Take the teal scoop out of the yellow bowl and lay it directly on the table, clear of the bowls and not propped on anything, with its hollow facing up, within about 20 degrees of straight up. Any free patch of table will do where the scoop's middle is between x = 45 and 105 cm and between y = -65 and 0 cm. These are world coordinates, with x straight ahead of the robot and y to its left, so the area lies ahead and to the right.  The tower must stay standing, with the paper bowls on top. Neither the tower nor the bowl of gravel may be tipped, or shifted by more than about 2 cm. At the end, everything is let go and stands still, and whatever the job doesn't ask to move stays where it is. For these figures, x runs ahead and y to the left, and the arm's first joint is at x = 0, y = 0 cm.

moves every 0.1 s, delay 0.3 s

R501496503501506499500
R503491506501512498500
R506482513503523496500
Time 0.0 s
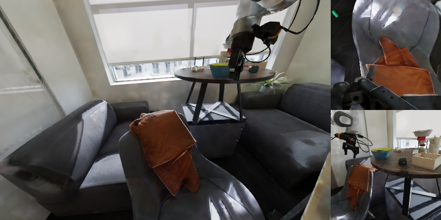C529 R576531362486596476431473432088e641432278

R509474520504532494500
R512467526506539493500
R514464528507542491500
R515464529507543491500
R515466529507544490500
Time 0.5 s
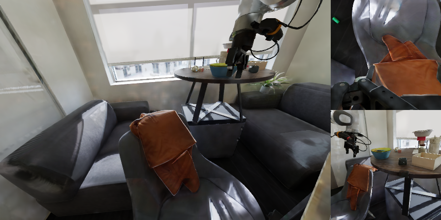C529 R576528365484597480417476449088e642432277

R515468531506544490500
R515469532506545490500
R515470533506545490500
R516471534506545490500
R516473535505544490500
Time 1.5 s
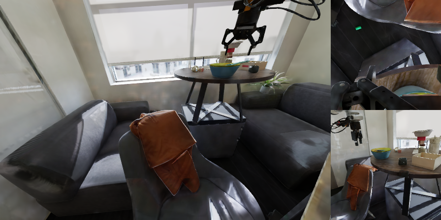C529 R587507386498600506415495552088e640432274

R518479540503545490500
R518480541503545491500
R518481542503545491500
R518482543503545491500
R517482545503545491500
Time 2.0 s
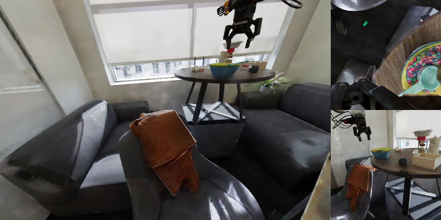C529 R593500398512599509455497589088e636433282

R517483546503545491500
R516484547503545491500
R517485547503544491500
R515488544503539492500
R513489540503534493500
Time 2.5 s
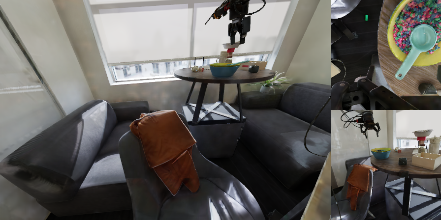C529 R600495411526597503509494599088e630437298

R508491532502526495500
R504491524502520496500
R501491516501513497500
R499492509501508497500
R499492505501504498500
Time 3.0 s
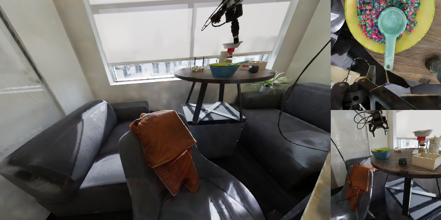C529 R606493423532594494550489586088e625446317

R499493503500502498500
R500493501
R501494501
R500495502
R500497502
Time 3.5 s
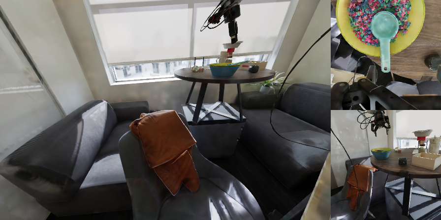C529 R606492426533594492556488582088e623450322

hold
hold
hold
hold
hold
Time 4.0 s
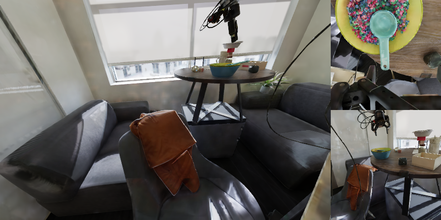C529 R606491426534594491556487582088e622452324

hold
R502505496499500497462
R504510493497501494462
R507520487494501488465
R509528483491501484475
R510534481489501481485
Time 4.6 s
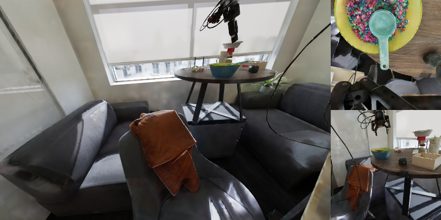C529 R607491426536593490557487581074e621453325

R511537480489501480495
R515538479489501480500
R518536479490501482500
R518530481492500485500
R518524484494500490500
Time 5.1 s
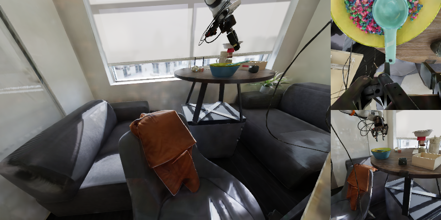C529 R609500421553582480555484582049e617455326

R517519485496500493500
R516515486497500496500
R515512488498499497500
R513510489498499498500
R510507491
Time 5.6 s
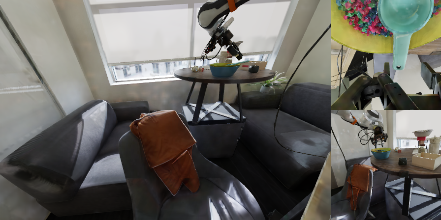C529 R614511416566570472554483583049e614458328

R509507492
R509507493e503485484
R510508493e503484483
R509509492501497501500
R505509491500497503500
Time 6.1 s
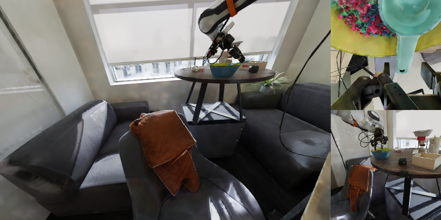C529 R618514414568567469554483582049e614457327

R503508491499498504500
R503507492499498504500
R502506493500498505500
R501506494500498505500
R501506494500498505500
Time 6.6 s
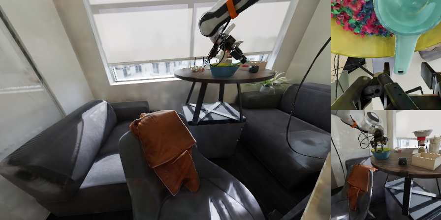C529 R619515414570565470553481583049e613456325

R501505492499499504500
R502506492498499502500
R502506494
R501506497
R500505499
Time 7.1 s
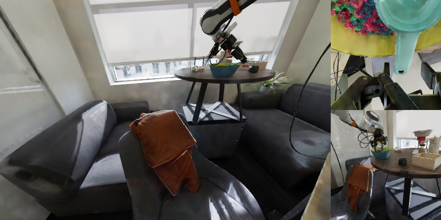C529 R620514413568568472553481583049e615454324

R500502501
R499500502
R499499503
R499499503
R499499503
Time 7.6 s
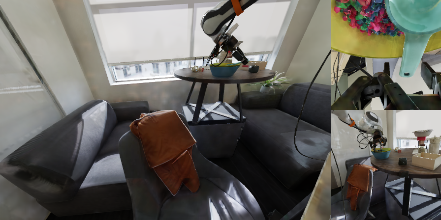C529 R620516411568567471552483584049e615453322

R499499503
R499499503
R499499503
R499499502
hold
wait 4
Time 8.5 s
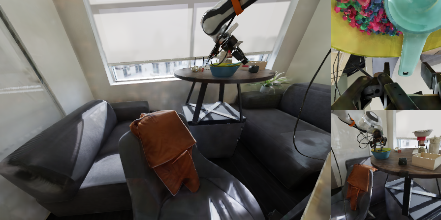C529 R620516412568568472552483584049e615453323

hold
R501498499
R501498499
R501499499
hold
hold
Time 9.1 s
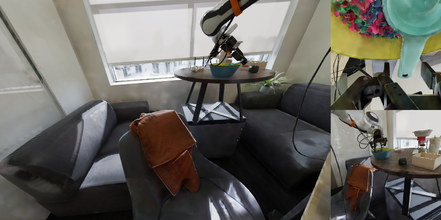C529 R620516412568567472552483584049e615453323

hold
hold
R501500500500500500460
R501499500500500500460
R501499500500500500460
R500499500500500500463
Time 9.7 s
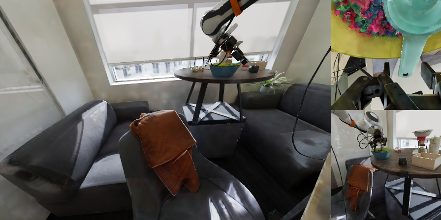C529 R620516412568567471552483584048e615453323

R500500500500500500473
R500500500500500500478
R500500500500500500479
R500500500500500500479
hold
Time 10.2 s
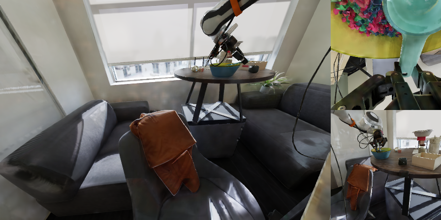C529 R620516412568567471552483584021e615453323

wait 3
R500491500
R500482500
R500467500
R500455501
R500453502
R499456502
R499471502
R500485502
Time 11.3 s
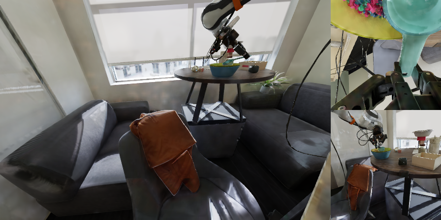C529 R620507411568567470553484583021e615453323

R500495503
R501499503
R501500503
R501499503
R501499502
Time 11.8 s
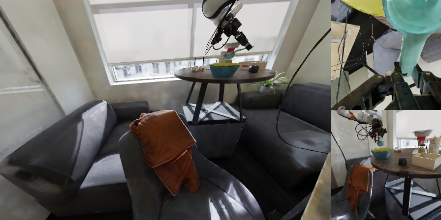C529 R619498411567568471553484583021e615453323

hold
hold
hold
hold
hold
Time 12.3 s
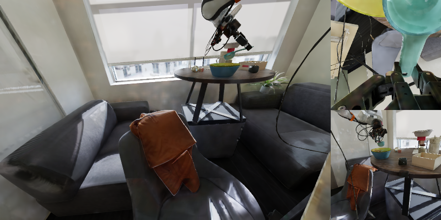C529 R620498412568567471552483584021e614454324

hold
R507502500501503503490
R514505501502506505490
R527510502504512509490
R536515503506517514490
R528514504506515513490
R530515504508517515490
R528517503509518516490
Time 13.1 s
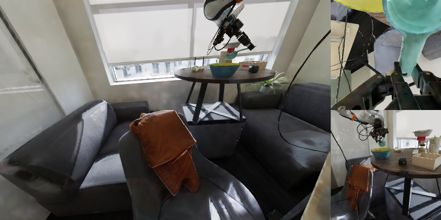C529 R625499412566568468557483581021e616454324

R518515502508515513490
R519522501508515514490
R519530500509516515490
R514530499508514514490
R510537496508513513490
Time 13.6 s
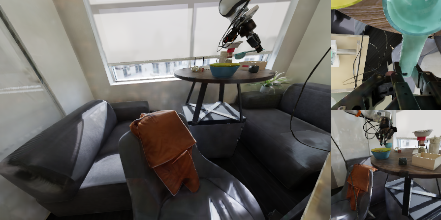C529 R639503415548579461574489567021e624453327

R504543494508511512490
R498547492508510512490e509480476
R495539490507508510490e505482477
R493534489506507509490
R490529489506506508490
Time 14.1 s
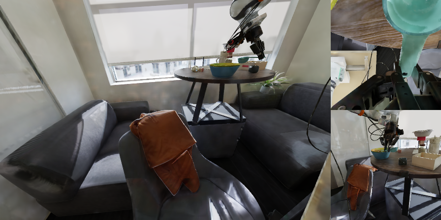C529 R646514418534586461581494558021e629452326

R489526489506506508490
R489523489505506507490
R490520489505506506490
R490514490505505506490
R490512491505505505490
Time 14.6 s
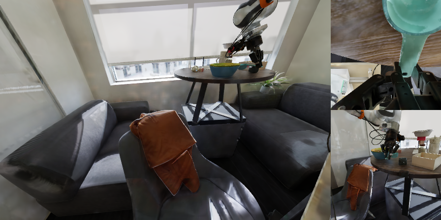C529 R646526417527589464583497555021e630450324

R490511491504505506490
R490512491504505506490
R491513492504506506490
R491513492504506505490e498491487
R492510492504505505490e498491487
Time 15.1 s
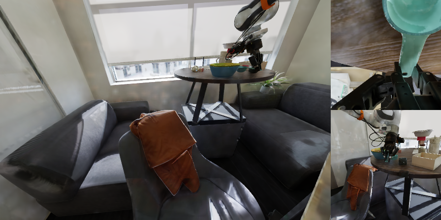C529 R646530417525590465584498555021e630449322

R491507492504505504490
R491506493503504504490
R491505493503504505490
R492505494503504505490
R493505494503504505490
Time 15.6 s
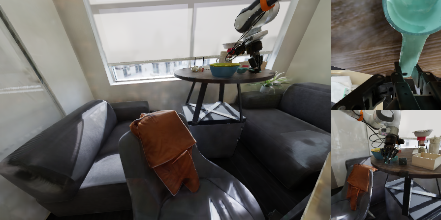C529 R646532416524591466585498553021e629448322

R494504493502503504490
R496503492501503502490
R497503494
R498503496
R498502499
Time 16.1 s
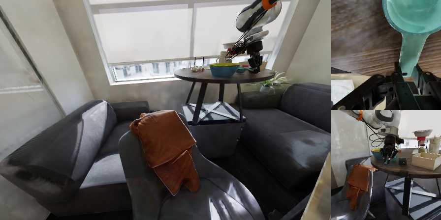C529 R644533416520592467586500552021e630447320

hold
R500500502
R501500502
R501500502
R501500502
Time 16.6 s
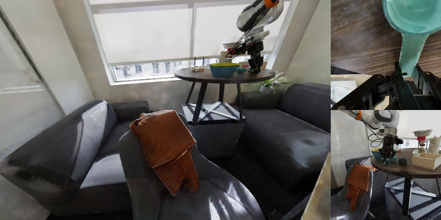C529 R644534414519593467586500550021e630446319

R501500502
R501500502
R501500502
R501500502
R501500502
R501500502
R501500502
R501500502
R501500502
R501500502500500500522
R501500502500500500522
R501500501500500500522
R501500500500500500514
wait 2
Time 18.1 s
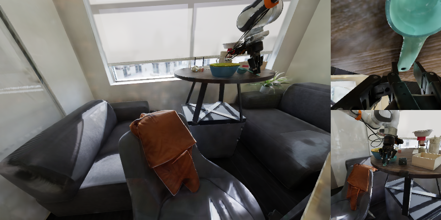C529 R644533415519593468586500550038e630446319

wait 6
R499492502
R497483505
R493465511
R490450515
R489447517
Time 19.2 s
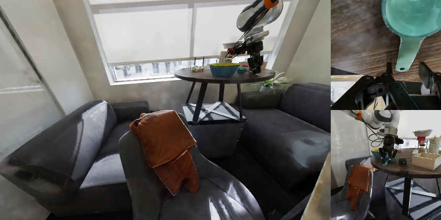C529 R644533415519593468586500550043e630446319

R489450518
R492469514
R494486510497499501500
R496498506497499501500
R497503503497499502500
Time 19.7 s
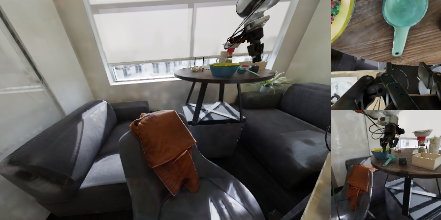C529 R641516420520593470587498550043e629448321

R497502501497499502500
R496500499498499502500
R497498500
R498498500
hold
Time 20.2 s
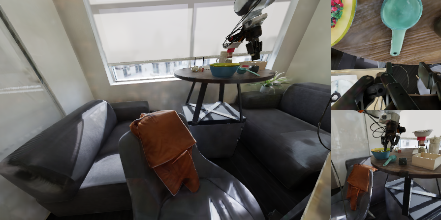C529 R640514422520593468586499550043e629451325

hold
hold
hold
hold
hold
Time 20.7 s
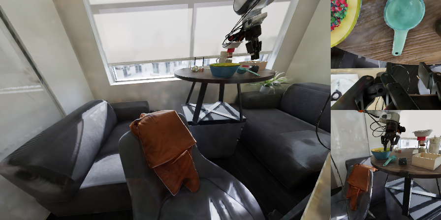C529 R639514422519593468586500551043e629451325

hold
hold
hold
hold
hold
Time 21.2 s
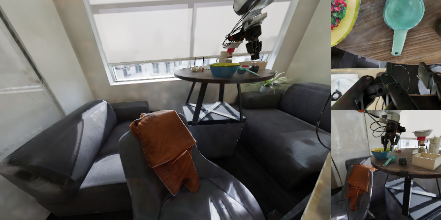C529 R640514422519593467586500551043e629451325

hold
hold
hold
hold
hold
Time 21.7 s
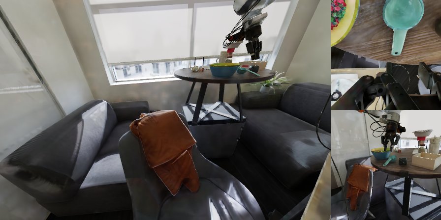C529 R640514422519593467586500551043e629451325

done
